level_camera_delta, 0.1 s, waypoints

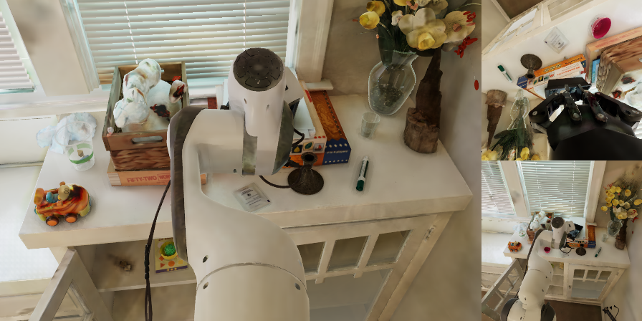R 22 572 669, -1 81 58, -97 -15 20, 26. Camera 1170, 0 71 71, 100 0 0

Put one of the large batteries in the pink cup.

R485485550500496499501
